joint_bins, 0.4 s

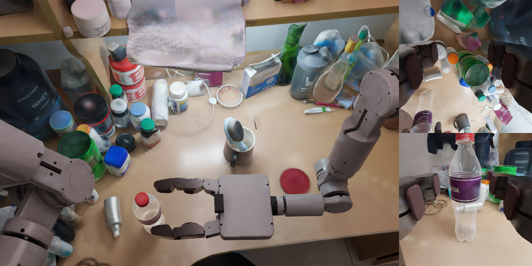R joints -11 95 89 90 -76 -89 -11, 303 122 174, 15 99 -7, 99 -15 -4, 101. L joints 12 108 63 101 -121 143 -40, 441 436 249, 28 0 -96, 96 -2 28, 102. Camera 71 50 991, 46 -7 -88, -15 -99 0

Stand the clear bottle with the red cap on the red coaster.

127 132 132 123 132 133 131 255 128 128 128 128 128 128 128 255
